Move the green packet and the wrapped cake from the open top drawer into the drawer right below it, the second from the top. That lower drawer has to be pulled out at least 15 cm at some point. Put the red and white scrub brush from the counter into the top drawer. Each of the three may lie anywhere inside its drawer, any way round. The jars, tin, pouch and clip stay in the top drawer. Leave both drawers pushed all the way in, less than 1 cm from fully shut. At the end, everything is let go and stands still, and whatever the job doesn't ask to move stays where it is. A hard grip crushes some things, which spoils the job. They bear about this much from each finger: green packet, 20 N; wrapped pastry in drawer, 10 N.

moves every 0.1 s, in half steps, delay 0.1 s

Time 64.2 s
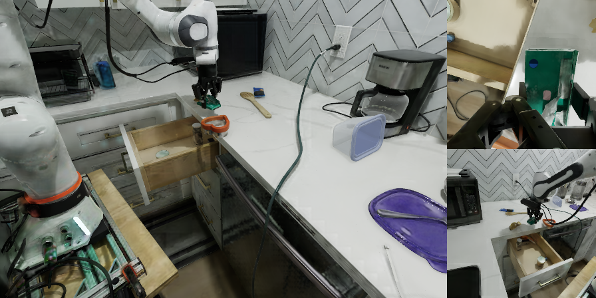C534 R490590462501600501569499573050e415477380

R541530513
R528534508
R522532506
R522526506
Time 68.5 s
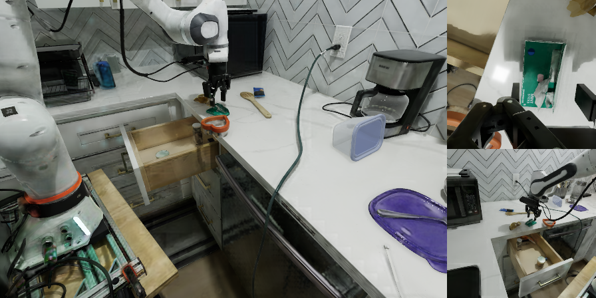C534 R497588463502600501561499579063e419479382

R484472441498446504477
R482480439498444504477
R480480440500444504479
R478478440500444504489
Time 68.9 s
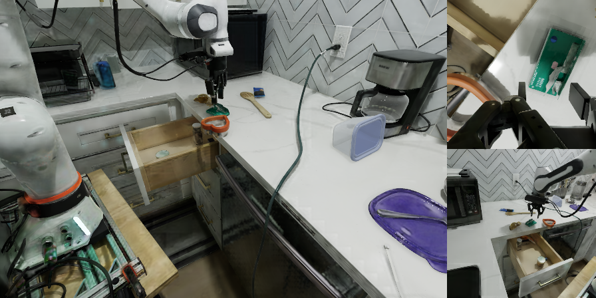C534 R497584457502600500539499592047e416477378

R478478440500444504500
R476478440500444504500
R476478440500444504500
R476478440500444504500
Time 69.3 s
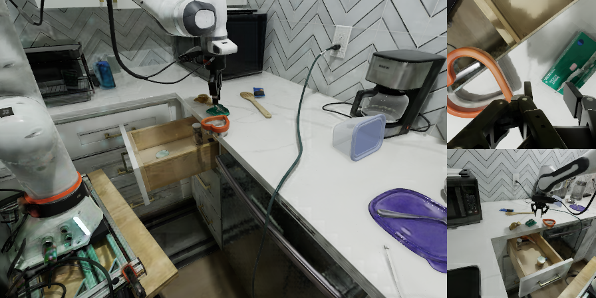C534 R496582451502600500513500599040e413475374

R478480440502444504500
R478482442502444504500
R478490442502444504500
R476496444502444504500
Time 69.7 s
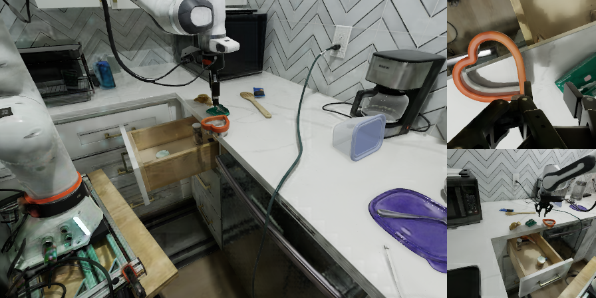C534 R496580444502600499485501599040e409473371

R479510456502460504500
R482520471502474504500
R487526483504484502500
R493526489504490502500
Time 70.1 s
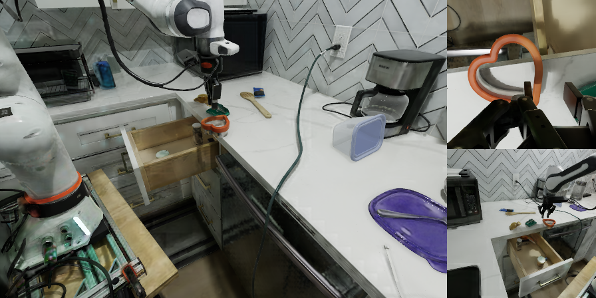C534 R493582439500600498467502595040e407472368

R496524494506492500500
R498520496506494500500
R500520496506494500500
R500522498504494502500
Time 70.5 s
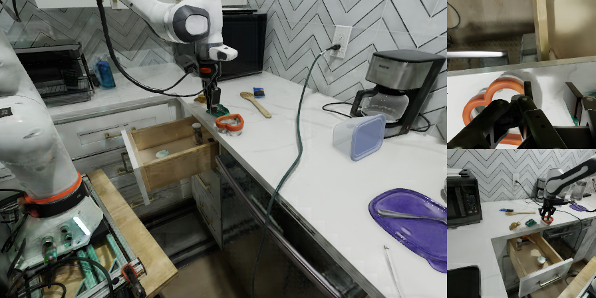C534 R492585438501600498465502594040e407473368

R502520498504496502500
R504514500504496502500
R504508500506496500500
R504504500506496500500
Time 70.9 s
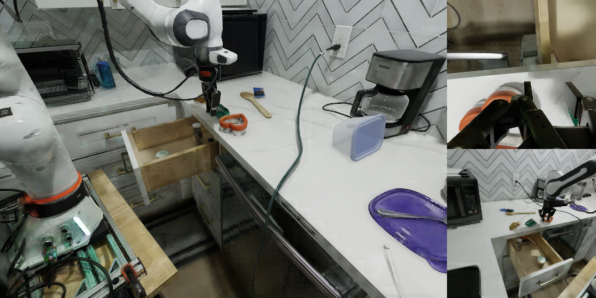C534 R492587437500600498464502593040e408473369

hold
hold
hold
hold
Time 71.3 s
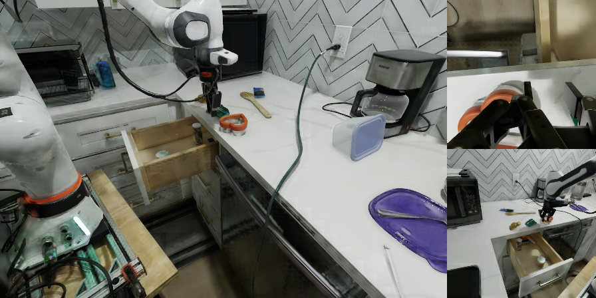C534 R493588437500600499463501593040e408473369

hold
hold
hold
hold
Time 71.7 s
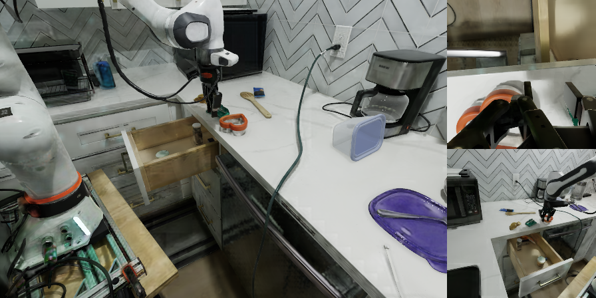C534 R493588437500600500462500593040e408473369

R522496504
R542494505
R556492508
R549496511
R547504513
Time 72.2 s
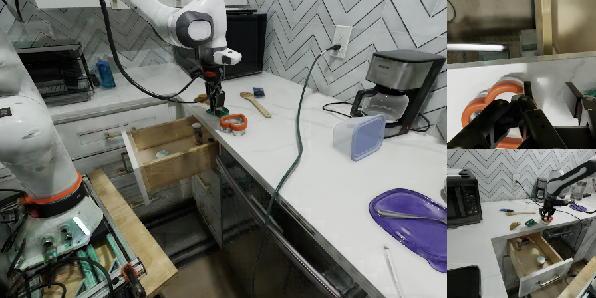C534 R497587437501600502463499593040e409473369

R541508515
R539508515
R537506515
R533506512
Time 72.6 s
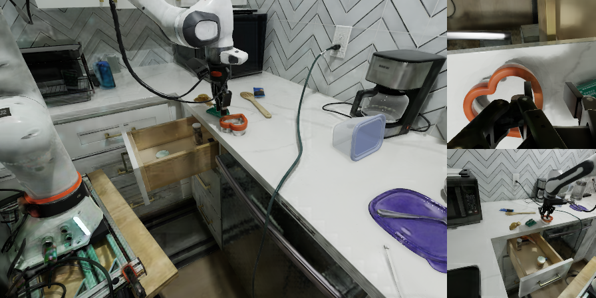C534 R502587438502600502463499593040e412474371

R529506510496500504500
R527506510496500504500
R528506508496500506500
R522504507496500506500
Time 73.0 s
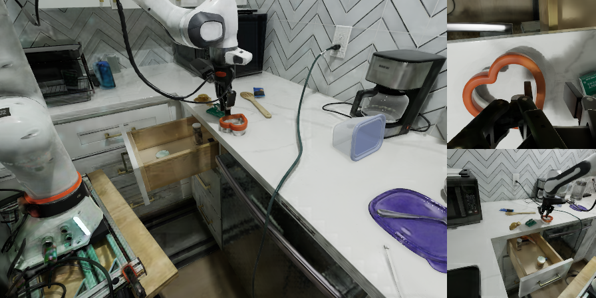C534 R505587439502600502463499593040e414475373

R516504505496500506500
R510502505496500506500
R506502504496500506500
R504502502496500506500
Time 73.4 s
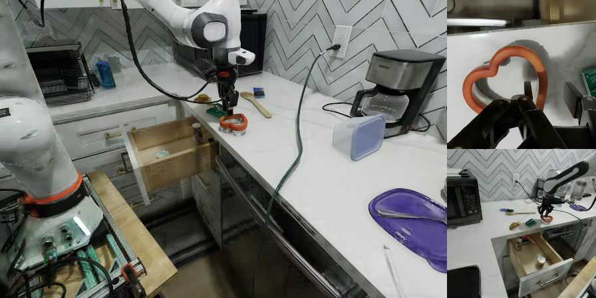C534 R507587439502600502463499593040e416475374

R504502502496500506500
R504502502
R504502502
R504502502
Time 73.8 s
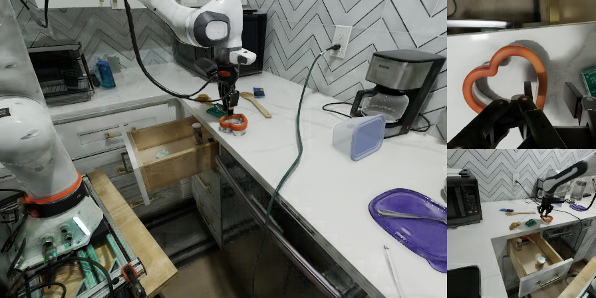C534 R507587440500600501463499593040e417476375

hold
hold
hold
hold
